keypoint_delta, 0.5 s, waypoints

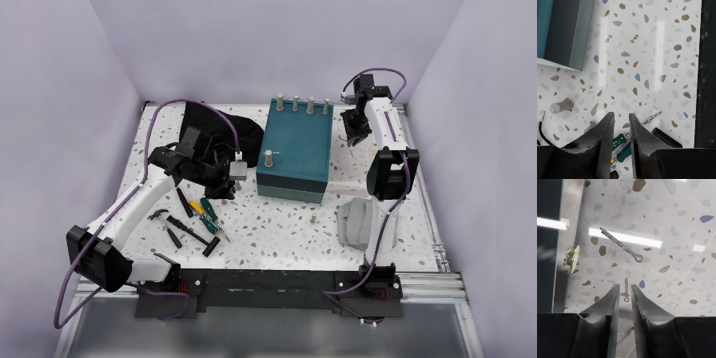R 280 857 643, -5 97 25, 98 1 18, 13. L -115 778 403, 72 70 2, 3 -1 -100, 13. Camera 979, -1 87 50, 100 1 0

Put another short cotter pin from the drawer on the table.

R500505497504503494504502493 L500500500500500504500500495
